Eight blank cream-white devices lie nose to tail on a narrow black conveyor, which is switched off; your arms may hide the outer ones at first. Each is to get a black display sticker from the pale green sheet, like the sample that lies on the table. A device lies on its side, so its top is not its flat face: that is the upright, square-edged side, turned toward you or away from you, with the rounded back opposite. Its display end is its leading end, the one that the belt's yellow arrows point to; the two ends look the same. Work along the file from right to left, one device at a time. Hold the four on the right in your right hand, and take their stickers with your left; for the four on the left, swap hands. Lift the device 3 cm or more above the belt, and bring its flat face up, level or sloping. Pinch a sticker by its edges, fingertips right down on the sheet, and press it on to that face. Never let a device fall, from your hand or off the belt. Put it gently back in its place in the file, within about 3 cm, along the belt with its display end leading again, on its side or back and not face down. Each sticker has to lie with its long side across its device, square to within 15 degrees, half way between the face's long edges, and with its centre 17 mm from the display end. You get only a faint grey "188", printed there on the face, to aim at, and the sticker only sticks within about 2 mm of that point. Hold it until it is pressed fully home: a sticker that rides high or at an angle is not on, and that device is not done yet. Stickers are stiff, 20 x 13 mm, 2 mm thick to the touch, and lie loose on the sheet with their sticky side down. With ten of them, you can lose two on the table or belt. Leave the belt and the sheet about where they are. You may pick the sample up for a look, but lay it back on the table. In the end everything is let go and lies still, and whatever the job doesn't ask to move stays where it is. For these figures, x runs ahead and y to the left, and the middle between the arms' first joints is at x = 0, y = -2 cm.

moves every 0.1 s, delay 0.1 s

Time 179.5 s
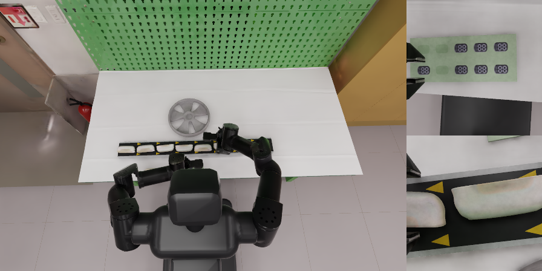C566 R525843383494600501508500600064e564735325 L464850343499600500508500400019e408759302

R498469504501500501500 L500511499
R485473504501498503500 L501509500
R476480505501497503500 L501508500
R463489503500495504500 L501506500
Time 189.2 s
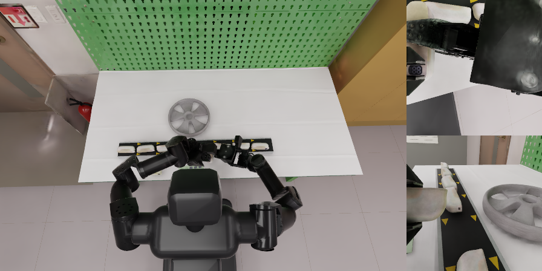C566 R508822367419550531551586492039e588762283 L505817354550587493483502401012e411755309

R498497501 L501502497
R498497501 L501502497
R498498501 L501502497
R498498501 L501502497
R498497501 L501502497
R498498500 L501502497
R498498500 L501502497500501500514
R498498501 L501502497500501500508
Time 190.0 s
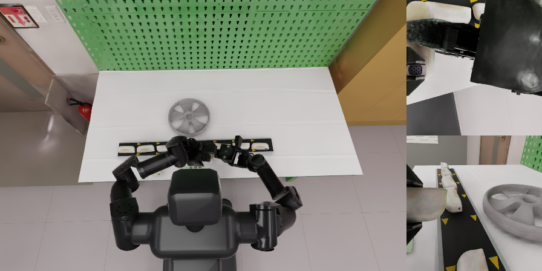C566 R508822367419550531550586492039e588762283 L505817354550587494483502401013e411755309

R498498500 L498496499500501500506
R498498500 L495491500
L491484501
R502502501 L489479503
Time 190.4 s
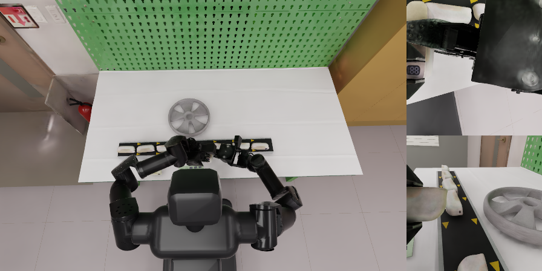C566 R506821367418549530549587493038e588762283 L503814354549587493482502402019e410754309

R503503500 L491481504
R503503500 L493485503
R502503500 L497492501
R502502500 L499496502
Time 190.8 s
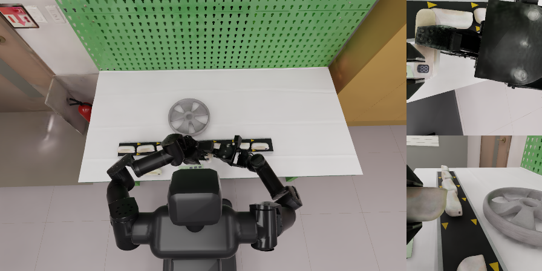C566 R507821368418549530549587492038e588762283 L500809355549587493482502402019e407752310

L500498501
L500498500
L500498500
L500498500
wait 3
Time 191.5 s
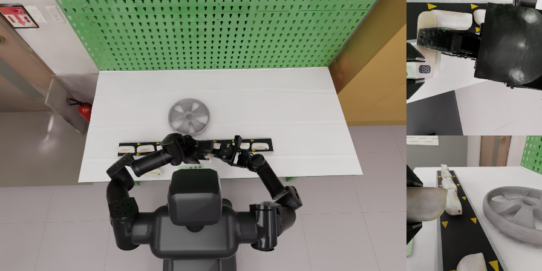C566 R507821368419549530550586492038e588762283 L500808355550587493482502402019e406752310

hold
R499501501502497498490 L494502503500499501540
R498501501503495497490 L489504505500499502540
R496501504505489494490 L476509511500497504534
R495501507508484491490 L466513515500496506515
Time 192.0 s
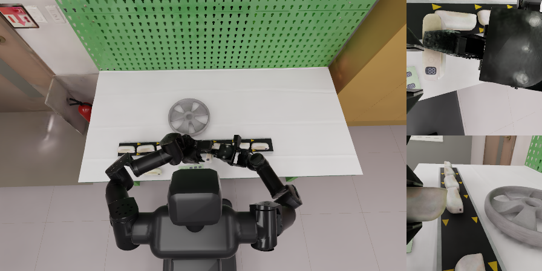C566 R507823367419553525554584500038e587760288 L496810356548588494484501401058e404751309

R492499513512478488490 L453518521500495508505
R490496517514474486490 L446521524501494509500
R488495521516470484490 L437524527501493511500
R487494524518467483490 L435525527500493512500
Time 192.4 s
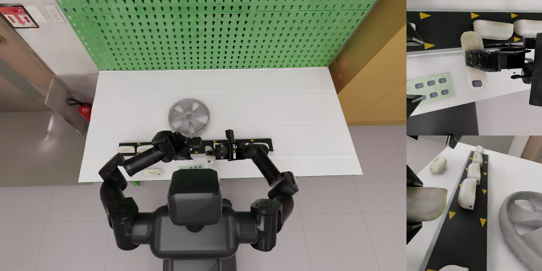C566 R505827368425565506563569536038e582754301 L475817364537593497492500400063e398748308

R485494524519465481490 L434524529500492512500
R484494524519464480490 L435524528501492511500
R482493525519464481490 L440522525501493510500
R482494524519464482490 L445520522500494509500
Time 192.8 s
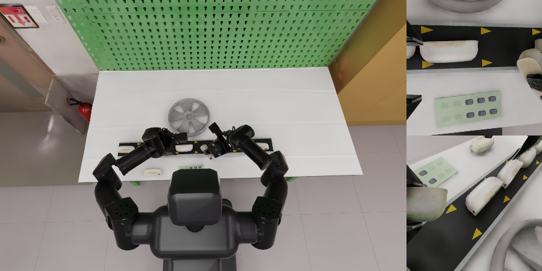C566 R501830374447584491548538579038e571744317 L449827374523597500502499400063e394745307

R482495521518466483490 L458516518500496507500
R483497518516468483490 L465513515500496506500
R485499516514473486490 L480508508500498504500
R486501514512477488490 L491504504
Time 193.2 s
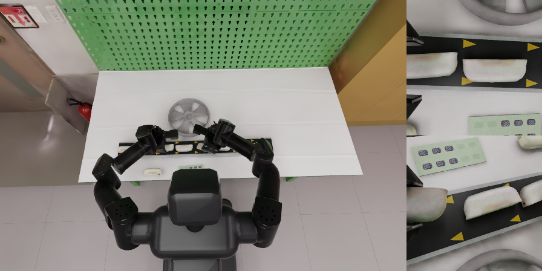C566 R497831380471596494512510599038e559738325 L435831380515599501508499400063e394744308

R490507509509482491490 L499502501
R490511506506487494490
R494515502503493497490
R495518500501497498490
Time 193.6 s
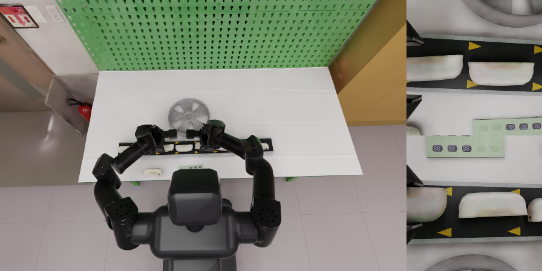C566 R495835383481598499494500600038e551737326 L434832380514599501508499400063e394744308

R497521498
R497521497
R497518496
R497515496
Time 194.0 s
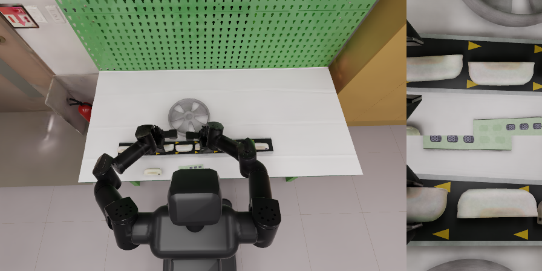C566 R495842384482598499494500600038e545740324 L434832380514599501508499400063e394744308

R496510497
R497506497
R498503497
R498502497
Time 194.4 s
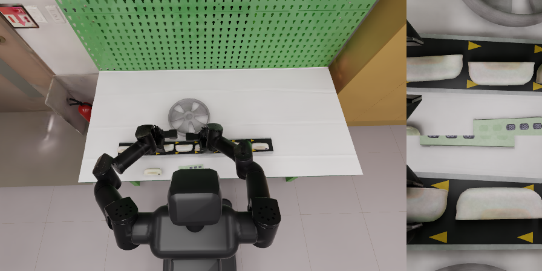C566 R495844384482598499494500600038e542742323 L434832380514599501507499400063e394744308

R498502497
R498502497
R498502497
R498502497
R498502497
R498502497
R498502497500500500527
R499502498500500500527
R499502498499500500524
R501500500500500500508
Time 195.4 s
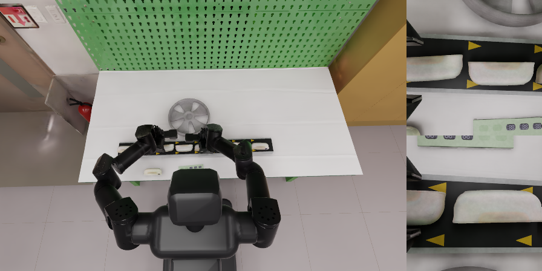C566 R494845383482598499494500600062e542742323 L434832380514599501507499400063e394744308

hold
hold
R503500502
R502500501
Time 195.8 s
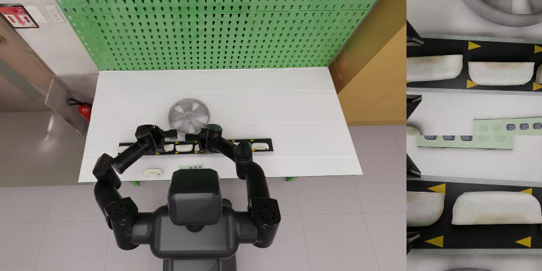C566 R494845383482598499493500600064e542742323 L434832380514599501507499400063e394744308

R499499500
hold
R500491501
R501483501
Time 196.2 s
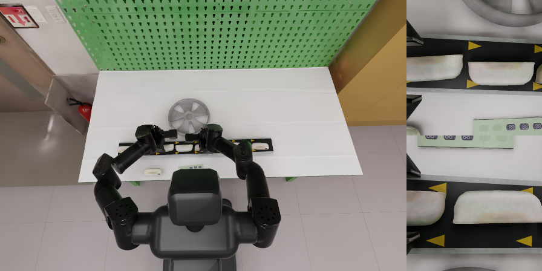C566 R494844382482598499493500600064e544741324 L434832380514599501507499400063e394744308

R501474500
R502470499
R501474488501500498500
R501480478501500496500
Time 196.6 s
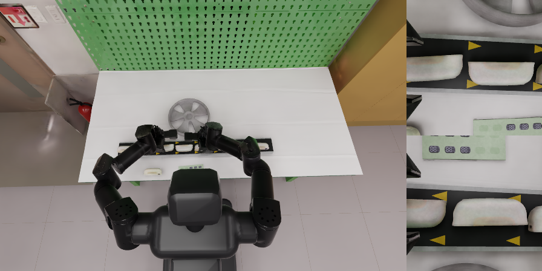C566 R494835380483599499494500600064e552737326 L434832380514599501507499400063e395745308

R498489463500499495500 L506500500
R499494455500499494500 L512500500
R498502449500499493500 L526500500
R496508447500499493500 L535499500
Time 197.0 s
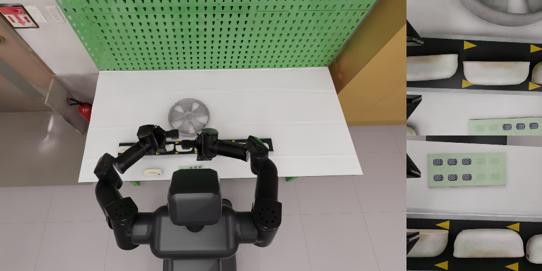C566 R494832364492600501493499600064e558737326 L439832380514599500508499400063e398746310

R495520450499499495500 L545498500
R494529455498499496500 L548499501
R495532468498499497500 L546499501
R494531478 L542499501
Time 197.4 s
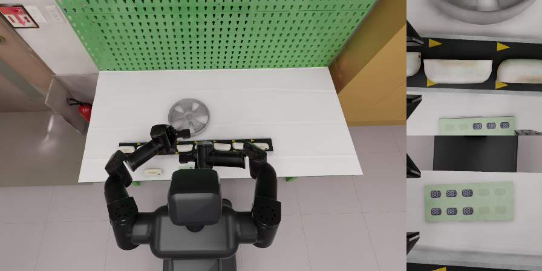C566 R494841348499600500492500600064e557742322 L457832380514599500507499400063e407748313

R497521490 L528499501
R498512494 L519499500
R498505498 L506499501
R498502499 L502499501
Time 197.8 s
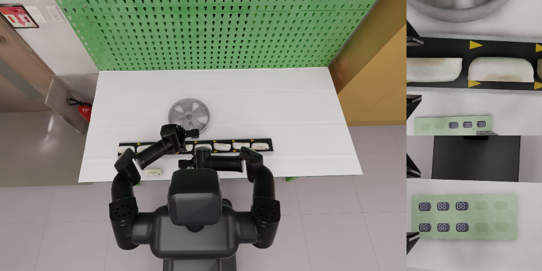C566 R493847345500600500492500600064e555746320 L466832381514599500507499400063e414749316

R498500500 L499499502
hold
hold
hold
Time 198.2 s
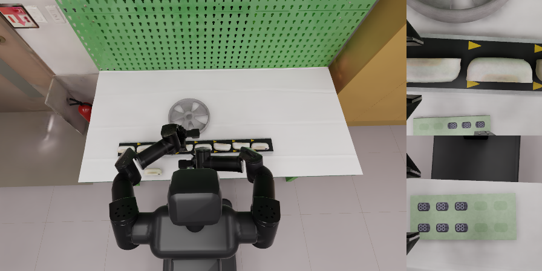C566 R493847345499600500492500600064e554746320 L466832381514599501507499400063e415749316

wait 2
R500501500500500499460
R501503500500500499460
R501505501500499499468
R502507501500499499487
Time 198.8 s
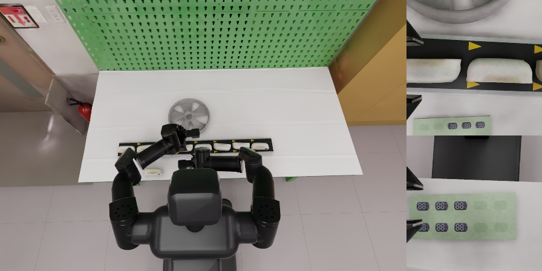C566 R493848346500600500492500600026e554747320 L466832381514599501507500400063e415749316

R501509501500500500495
R500510500
R501511499
R500511499
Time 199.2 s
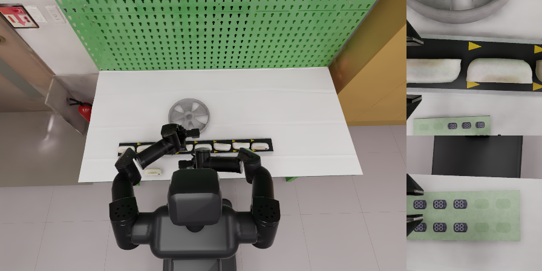C566 R494851346500600500491500600021e553748319 L466832381514599501507500400063e415749316

R500510499
R500509499
R500506499
R500504499
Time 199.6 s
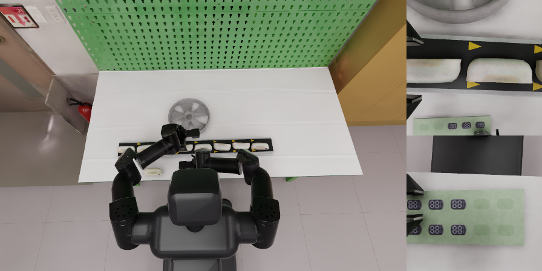C566 R494854346500600500492500600021e551749319 L466832381514599501507500400063e415749316

R500503499
R500502499
R500502499
R500502499
R500502499
R500502499
R500502499
R500502499
R500502498500499500480 L500503499
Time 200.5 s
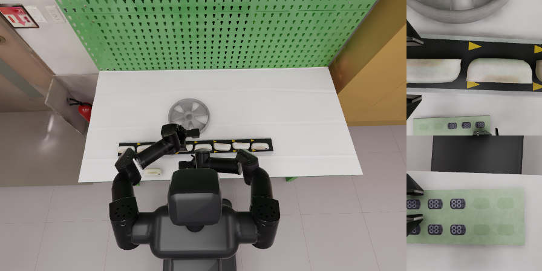C566 R493854346500600500492500600021e551749318 L466832381514599501507500400063e415749316

R501501498500499500480 L499506499
R502500497499500500488 L499513498
R503500499500501499490 L499518496
R503498499500501499490 L500522496
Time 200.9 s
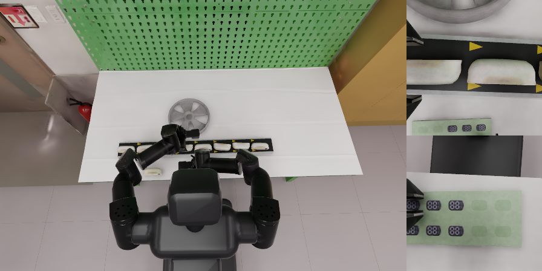C566 R493854346500600501491500600012e551749319 L465835381514599501507500400063e416750315

R501496499500500500490 L500523497500500501500
R501486501 L500521497
R503475503500500502490 L501518497
R503464508499499507490 L500512497
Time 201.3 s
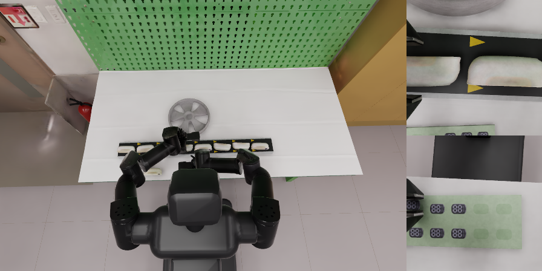C566 R493849345499600500490500599012e556747320 L465843381513599501508500400063e419752315

R508458512499499510490 L500508498
R513452517500499514490 L500504499
R515449518499498516490 L500502498
R519447520499498517490 L501502498
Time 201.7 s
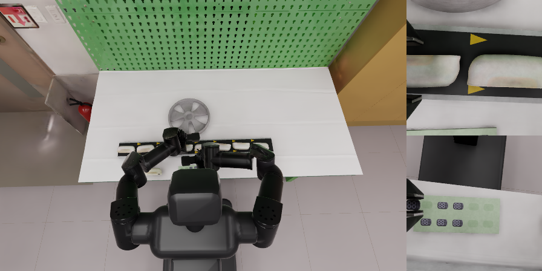C566 R493831347479598495485502599012e570739321 L465845381513599501508500400063e421752314

R519445521500498518490e552476484 L500502498
R518450519500499517490 L500501498
R518458516499499514490
R514471511499500510490
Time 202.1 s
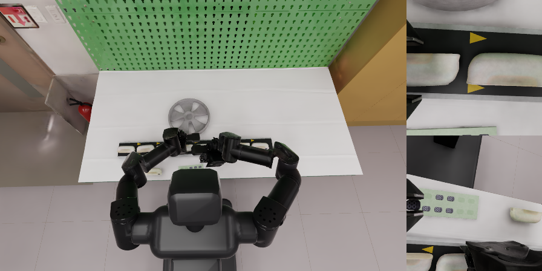C566 R496811353456589490480501598012e586731317 L465845381513599501507500400063e421753314

R510479510500501506490
R506491504
R502496503
R501498501
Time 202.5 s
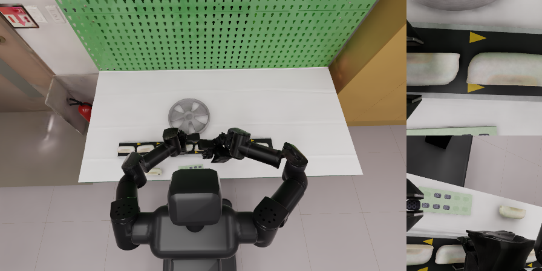C566 R499807355452587490480500598012e591729315 L465845380513599501507500400063e420753314

R501498501
R501498501
R500498501
hold
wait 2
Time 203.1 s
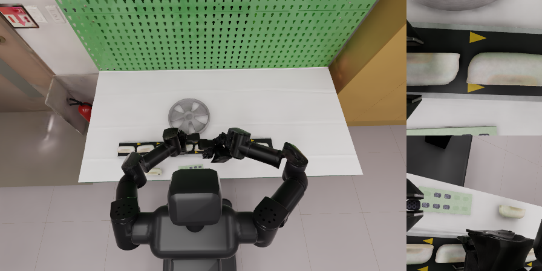C566 R499806356452587490480500598012e591729315 L465845380513599501507500400063e420753314

hold
L500500500500500500460
L500500500500500500460
L500500500500500500460
L500501500500500500462
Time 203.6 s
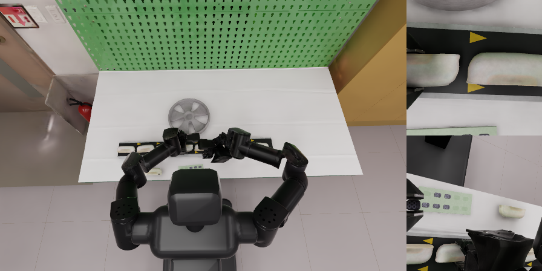C566 R499806356452587490480500598012e591729315 L465845380513599501507500400039e420753314

L500501500500500500462
L500500500500500500462
L500496500
L500491500
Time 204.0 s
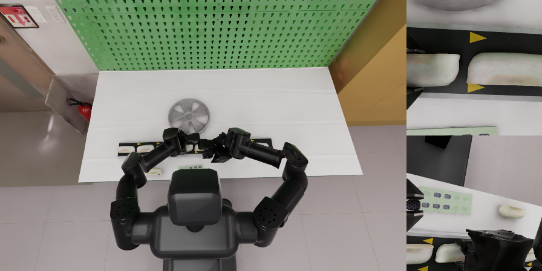C566 R499806356452587490480500598012e591729315 L465845380513599501508500400039e420752314

L501479501
L501469503
L502466504504504497490
L502467502506508495490
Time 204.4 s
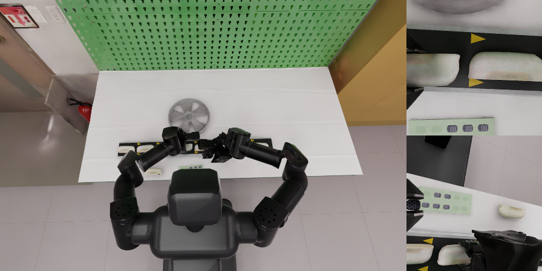C566 R499806356452587490480500598012e591729315 L465835380514599502506501400039e414751313

L501477497509513493490
L502485495512517490490
R499500500 L501492489514522488490
L500494488516525486490
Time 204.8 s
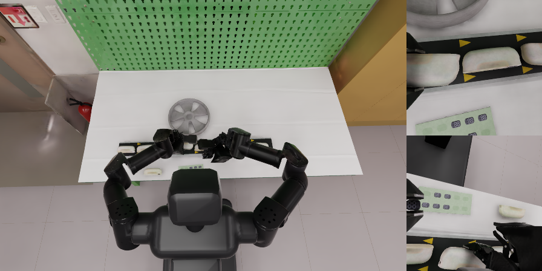C566 R499806356452587490480500598012e591729315 L467828379529595514483519403039e400749308

R493501500 L500494486518528484490
R487501501 L498494485520530484490
R479501500 L497495484520530484490
R475502500 L496496485519530484490
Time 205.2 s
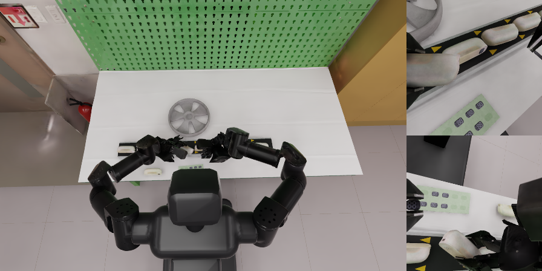C566 R495806356452587491481500598012e588730317 L469825373558579522454554430039e389747301

R471502499500499501490 L496497487518529485490
R469502499 L496495491518527486490
R470502498 L498494494516523487490
R471502498 L500493495514520488490
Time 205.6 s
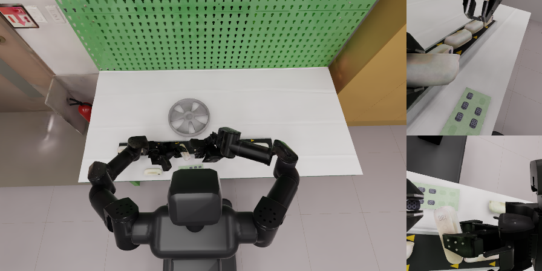C566 R485807356452587491481499598012e581732320 L469823366580559512446579469039e390746303

R476502499 L501493497511516491490
R480502499499499501490 L502494499508512494490
R488502498 L502495501505507496490
R493501498 L502496502502503498490
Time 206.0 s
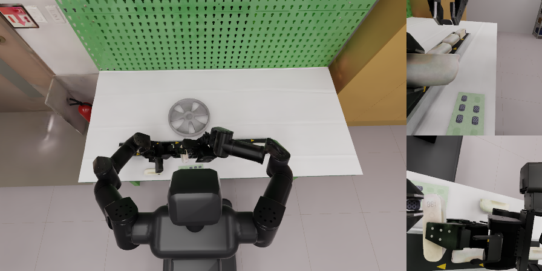C566 R478807356451587490480500598012e576733322 L469822365586550504451586489039e395745308

R497501499 L501497502
R498501499 L501498501
L501498501
L501498501
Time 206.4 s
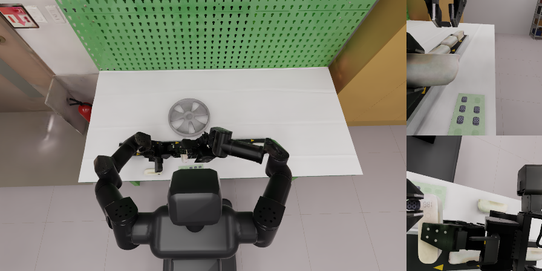C566 R477807356451587490480500598012e575734322 L469822365587550504451586490039e396744309

L501498501
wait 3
R499503500
R497505500
R494510499
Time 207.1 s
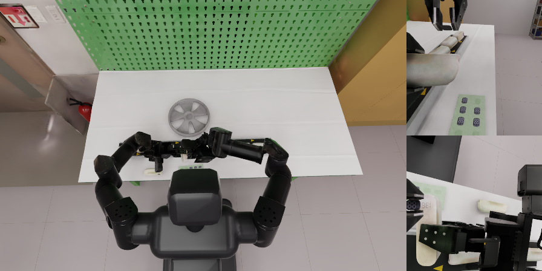C566 R476808356451586490480500598012e574734322 L469821365587550504451587490039e396744309

R492513498
R492514497
R492513497
R494511498
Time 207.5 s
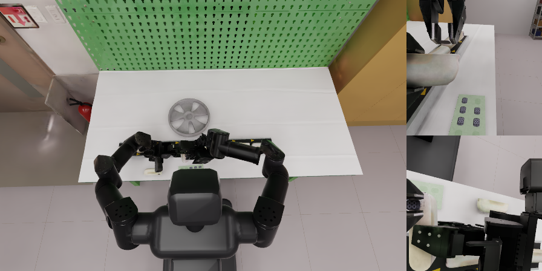C566 R474813356451586490481500598012e571736322 L469821365587550504451587490039e396744309

R494511497
R495509498
R496508497
R497506497
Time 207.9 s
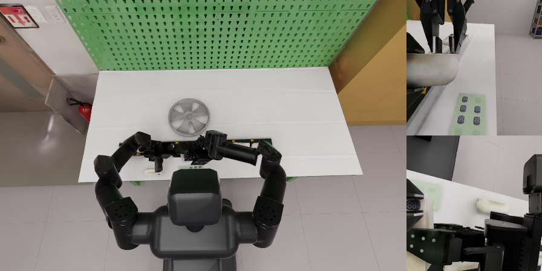C566 R472816355451586490480500598012e569738322 L469822365586550504450586490039e396744309

R498505496 L502498500
R499504497 L503497500
R499504497 L503497500
R499503497 L503497500
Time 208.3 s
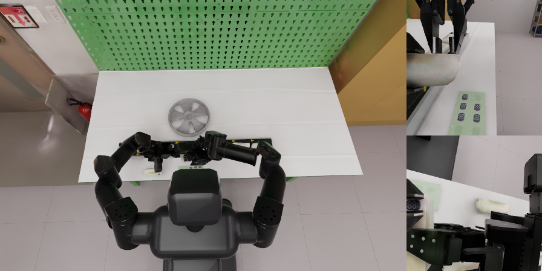C566 R471817355451586490481500598012e569739322 L468823365586551504450586490039e395744309

R500503497 L504497500
R500503497 L504496500
R500503497 L504496500
R500503497 L503496501
R500503497 L503496501
R500503498500499500514 L504496501
R500502498500499500510 L504496501
R503497500500499500507 L504496500
R506491501 L504497500
R510484502 L503497501
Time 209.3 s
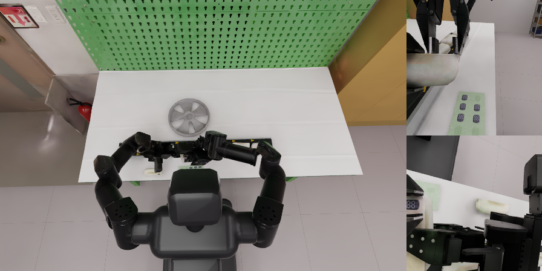C566 R472815355451586490480500598020e570738322 L469821365587550504451587490039e395744309

R512479503
R512481505 L495504500
R510485506 L494505499
R506492504 L495504500
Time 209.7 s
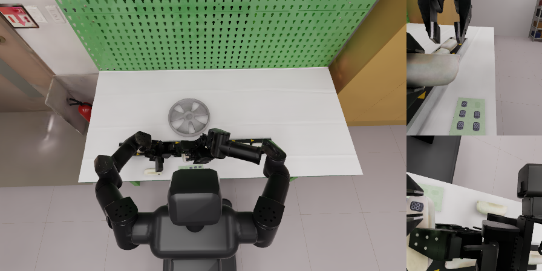C566 R476809355451586489479500598020e573735322 L470821365587549504452587490039e396744309

R503496503 L497503499
R501498502 L499502499
R501498502
R501498501
